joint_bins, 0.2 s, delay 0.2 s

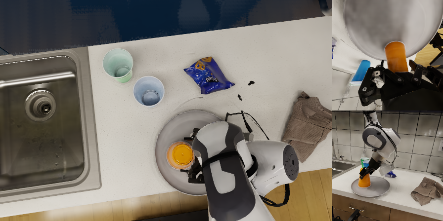R joints 1 15 -17 -141 61 136 -145, 452 -33 72, 14 53 -83, -96 26 0, 87. Camera 441 23 907, 18 -3 -98, -14 -99 0

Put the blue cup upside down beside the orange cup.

125 114 122 125 110 121 139 254
